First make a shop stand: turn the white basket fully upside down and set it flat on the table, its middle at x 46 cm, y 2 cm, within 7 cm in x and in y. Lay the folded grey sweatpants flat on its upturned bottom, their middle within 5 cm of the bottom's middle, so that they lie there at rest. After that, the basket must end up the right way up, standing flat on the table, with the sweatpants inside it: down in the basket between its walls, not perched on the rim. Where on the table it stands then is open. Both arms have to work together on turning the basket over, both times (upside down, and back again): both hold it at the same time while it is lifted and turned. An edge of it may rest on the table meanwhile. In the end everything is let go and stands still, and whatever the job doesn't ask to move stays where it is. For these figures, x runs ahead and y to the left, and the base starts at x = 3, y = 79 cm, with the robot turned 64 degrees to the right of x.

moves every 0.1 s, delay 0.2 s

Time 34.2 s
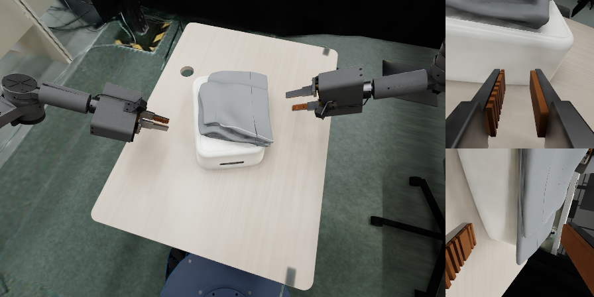C567 R542618333414548516451413500058 L463622318588547496506480402017 E500567

R470516500
R471515500
R476512500499499500500
R484508500
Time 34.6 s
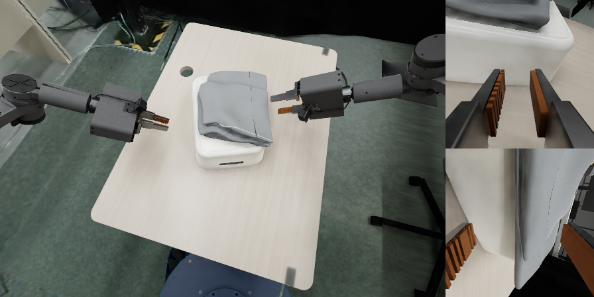C567 R533623333414548515451413501058 L463622318588547496506480402017 E500567

R489505500
R495502501500499500460
R498500500501500500460
R499498500501500500466
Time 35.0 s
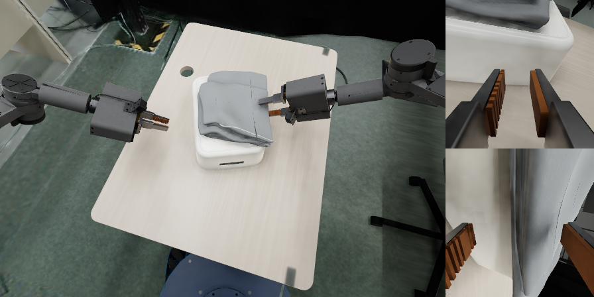C567 R527626334414549514451413501035 L463622318588547496506480402017 E500567

R500496500500500500478
R500496500500500500489
R501497500500500500490
R500496500500500500490
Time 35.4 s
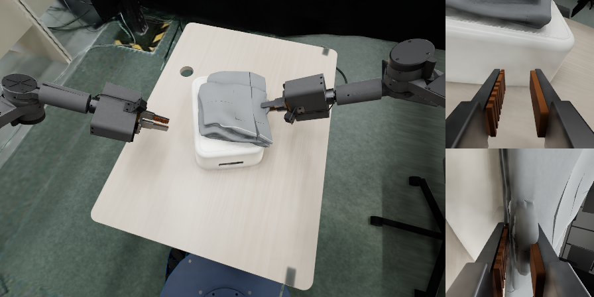C567 R526625334414548514451413501012 L463622318588547496506480402017 E500567

R500496500
R500496500
R500497500
hold
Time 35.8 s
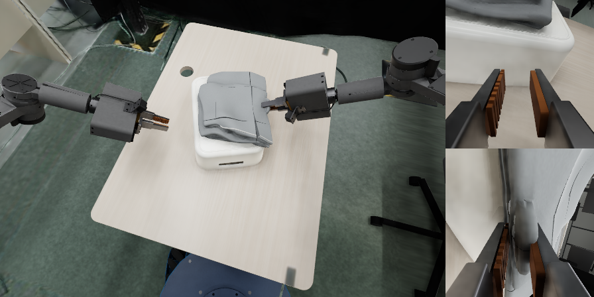C567 R527624333414548514451413501012 L463622318588547496506480402017 E500567

hold
hold
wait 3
R503495500500500499490
R506489501
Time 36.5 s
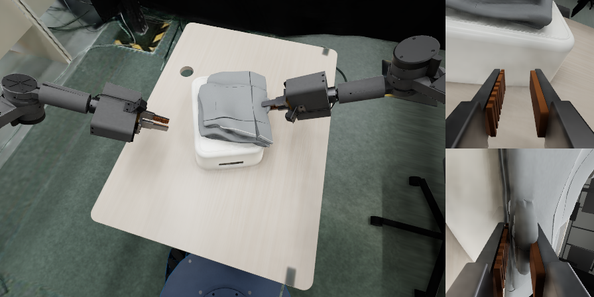C567 R527623333414548514451413501012 L463622318588547496506480402017 E500567

R513477501500499497490
R519468501500499495490
R523465502501500494490
R525465502501501493490
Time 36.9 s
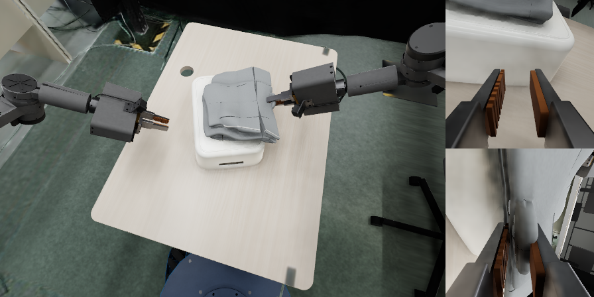C567 R531614333416552513448415501012 L463622318588547496506480402017 E500567

R530475502501507493490
R534486503500512493490
R540502503500517494490
R542511503501520495490
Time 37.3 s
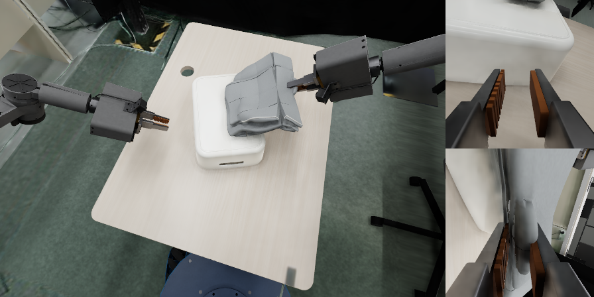C567 R543604334423561520440421508012 L463622318588547496506480402017 E500567

R540520498501514497490
R537524495501507500490
R536526492501503503490
R536525490501502505490
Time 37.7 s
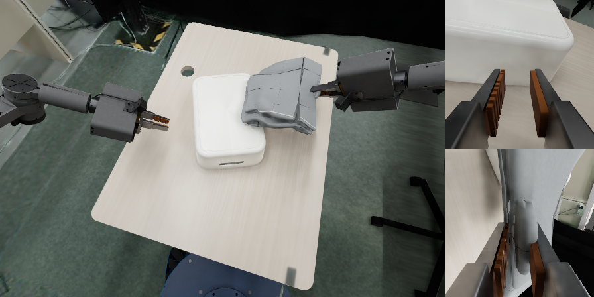C567 R559611333431563536439423518012 L463622318588547496506480402017 E500567

R533526489501501506490
R533527490501501506490
R530531491500501506490
R526535492500501507490
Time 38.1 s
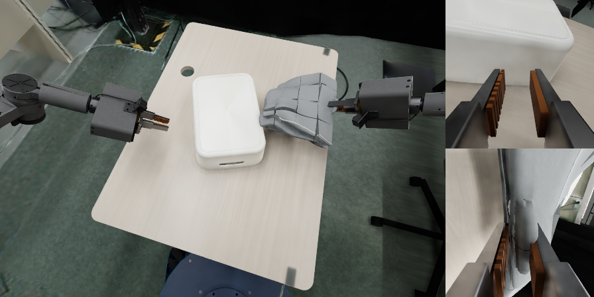C567 R572622329427557538445418516011 L463622318588547496506480402017 E500567

R520535493501501506490
R515534494501501505490
R509530496500500505490
R505525497499500504490
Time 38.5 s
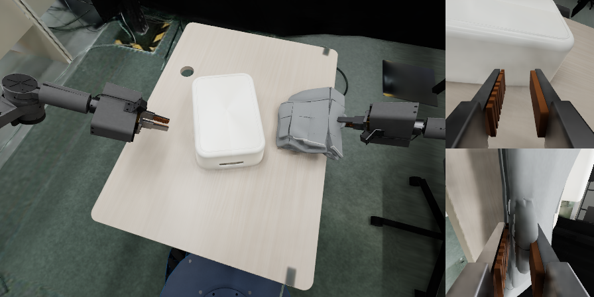C567 R583636326423550540451414514011 L463622318588547496506480402017 E500567

R502516498
R501510499500500501490
R500505500
hold
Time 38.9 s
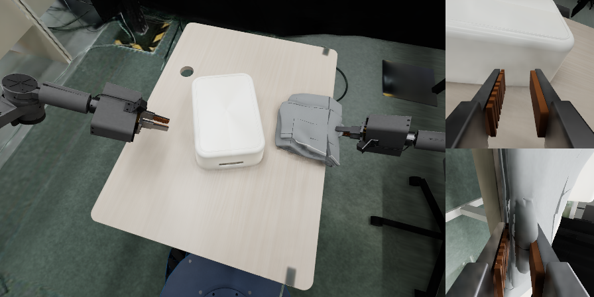C567 R584644325421547539455412514011 L463622318588547496506480402017 E500567

hold
hold
R499500500500500500531
R499500500500500500531
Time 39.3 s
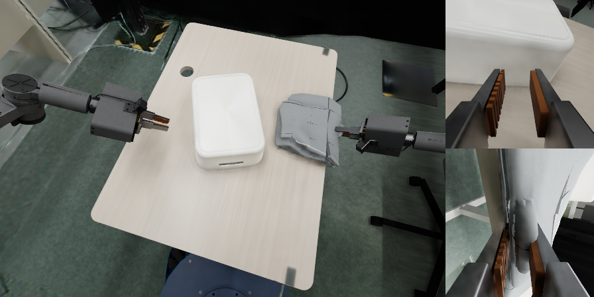C567 R584644325421547539455412514011 L463622318588547496506480402017 E500567

R500500500500500500515
hold
hold
hold
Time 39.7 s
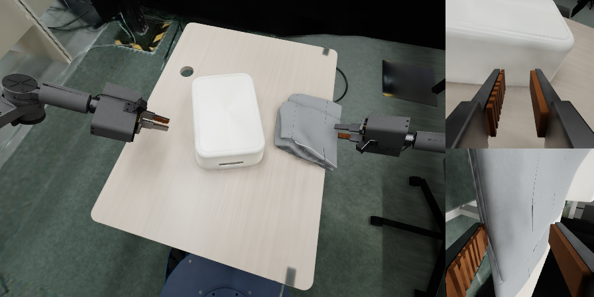C567 R584644325421547539455412514041 L463622318588547496506480402017 E500567

R501499500
hold
R508493497
R514488495
R518478494498502501500
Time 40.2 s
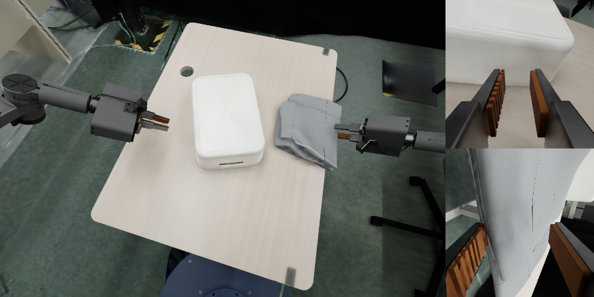C567 R585643324421547539455412515041 L463622318588547496506480402017 E500567

R518471493496502501500
R504461496489503502500
R487454500482505503500
R469462503477506504487
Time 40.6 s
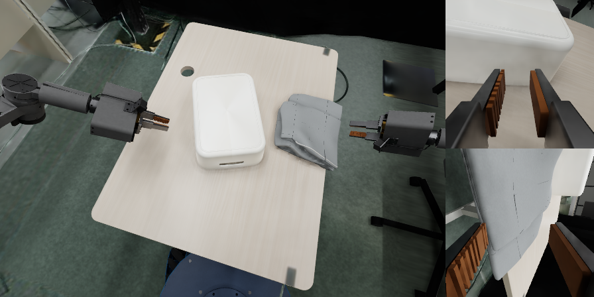C567 R590634322421548539458412522041 L463622318588547496506480402017 E500567

R458473505474506504487
R446486506472506504484
R439495506471506505488
R438502505473505505494 L499503502503500499500
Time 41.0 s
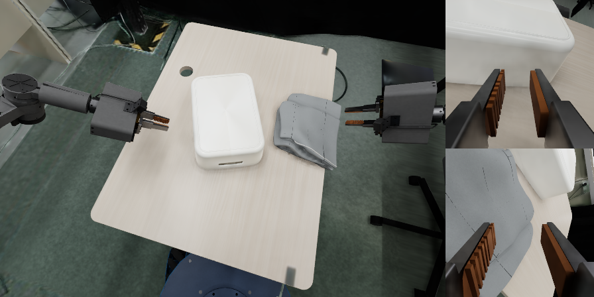C567 R573619324421555526470428562023 L463622318588547496506480402017 E500567

R441506505474505505500 L499506503507500499500
R448511504477505504500 L498511504514499498500
R453516503481504503500 L497516506521499496500
R468514502487502502500 L496514505516499497500
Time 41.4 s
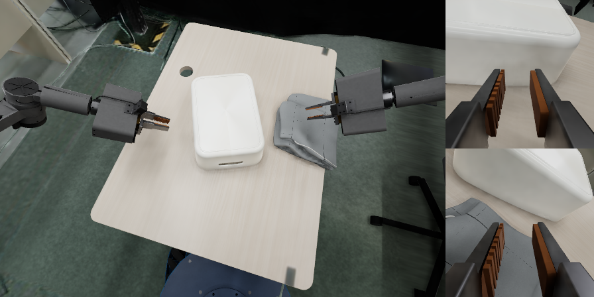C567 R550622327418556511482456588019 L463624320589546501505493400017 E500567

R479509500492501502500 L498509503510499498500
R491504500496501501500 L499504502505499499500
R497501499
hold
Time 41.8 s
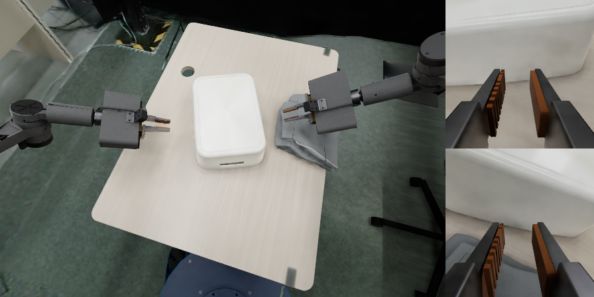C567 R542626328417556505484467593018 L464627321591541511508510401017 E500567

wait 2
R496505501 L508503501
R491510502 L515507501
R482516501 L525511502
R475521501 L532514503
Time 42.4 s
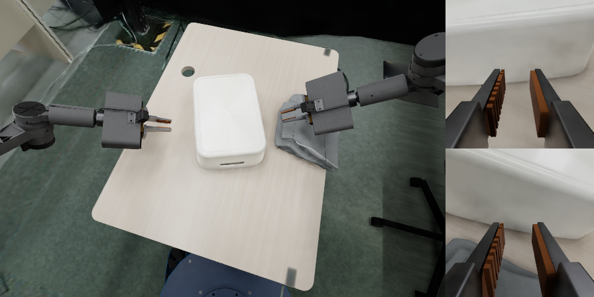C567 R540628328417556505484468593018 L467629322591541511508510401017 E500567

R476517499 L529512502
R481511498 L521509501
R488506499 L513505501
R493504499 L509503500
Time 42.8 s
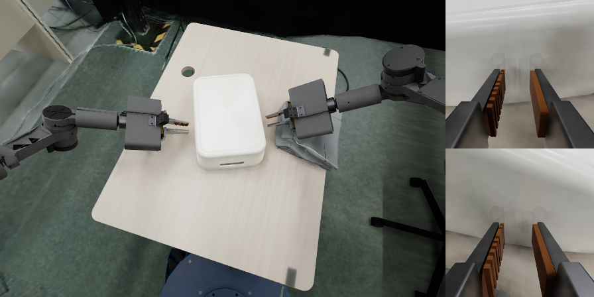C567 R531635328417556505484468594018 L477634323591541511508510401017 E500567

R497502499 L504502500
hold
hold
hold
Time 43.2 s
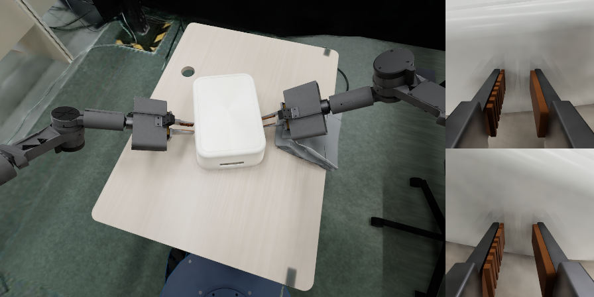C567 R530636328417556505485468594018 L479634323591541511508510401017 E500567

R499500500 L502500500
R497500500 L504500500
R497500500 L502500501
hold
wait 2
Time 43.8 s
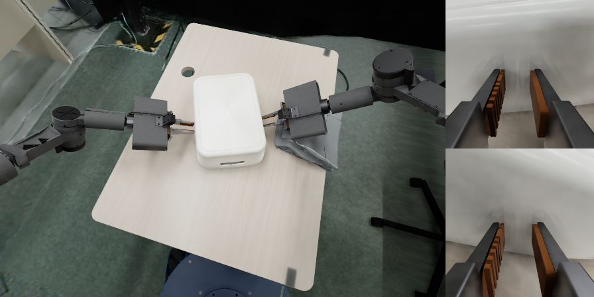C567 R526635329418556507486468594018 L476634324591541510507510401017 E500567

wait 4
R498500499 L503501499
R496500498 L505501500
R497492498502499500500 L504492499503500501500
R498484497504499500500 L503484498505501501500
R498479496509499501500 L501478497511501501500
R498475497515499502500 L502474497515501501500
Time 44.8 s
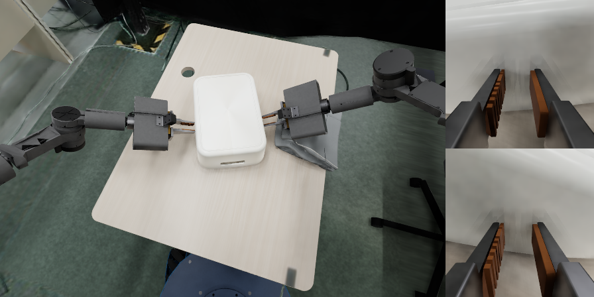C567 R524640330418557507484465592018 L474639324589543514509513401017 E500567

R498477495517499504500 L501477496517501501500
R498480494517499504500 L500480495518501500500
R497483494517498504500 L500483494518501499500
R497485493517498504500 L500484493518501500500
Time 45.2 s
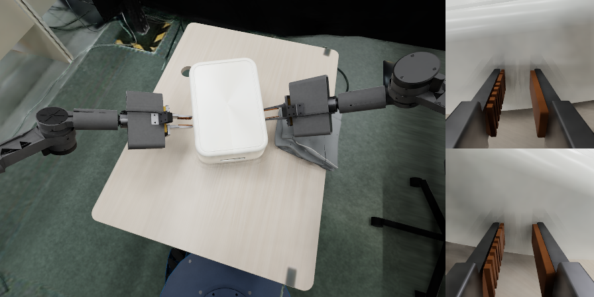C567 R530625329416552519485446583018 L479625323589540522508535407017 E500567

R496487491517498505500 L499486493517501499500
R495488490517497505500 L499488492517502499500
R495489490516496505500 L499490491517502499500
R495490490516496505500 L499490491517503498500
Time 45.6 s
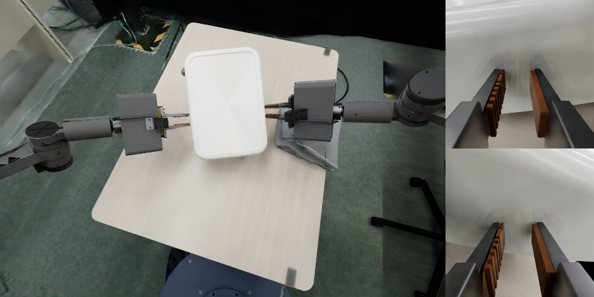C567 R529618327413539530487423562018 L478618320589532531506562422017 E500567

R494491489516495506500 L499491490516504498500
R493492488516495505500 L499491489517504498500
R493493488515494505500 L499492489517504498500
R493493487515493505500 L498493489516504498500
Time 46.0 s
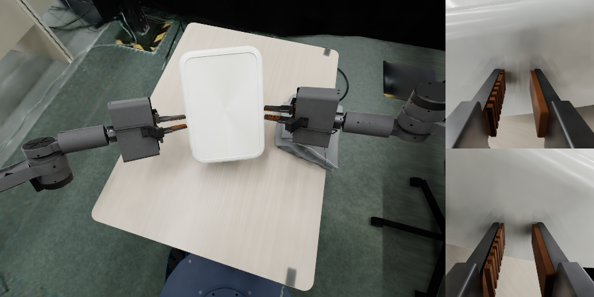C567 R527615324409526532488409539018 L477615317591522534503580441017 E500567

R492493487515493505500 L498494489516505499500
R493494488514493504500 L498494490515505499500
R494496491509495503500 L500496493510504499500
R494496492508496503500 L500496494508504499500
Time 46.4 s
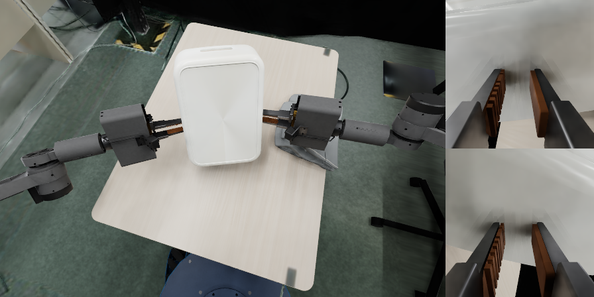C567 R525613320405515528490402516018 L476613313594513532501592461017 E500567

R494495491510495502500 L499495493511504500500
R494495491510494502500 L499495492511504500500
R496496493506496502500 L501497494506503499500
R494494492509495502500 L500494493509504500500
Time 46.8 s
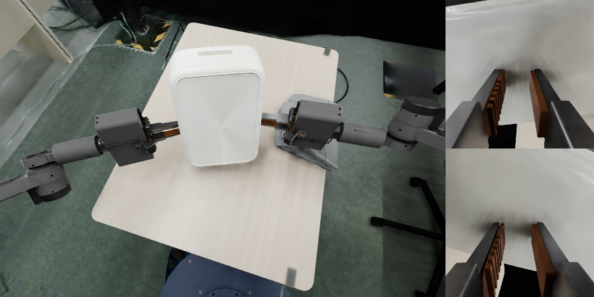C567 R524612317403509523491400503018 L475612311595509529499597475017 E500567

R493491489515492502500 L498490490515506500500
R493486489514492501500 L497487490514506500500
R493484490512493501500 L498485491511506501500
R496489494507496501500 L500489495507504501500
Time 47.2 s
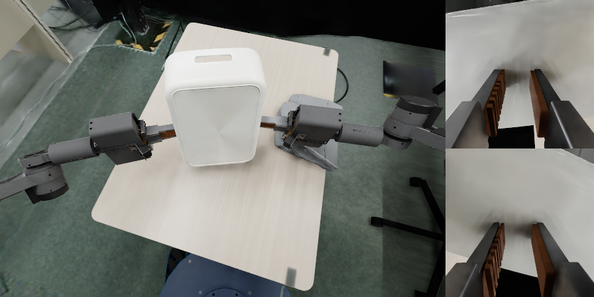C567 R520610314401504516493401486018 L471609308597505524497600491017 E500567

R498496497 L502495498
R498499498 L502498498
R498498498 L502498498
R498498498 L502498498
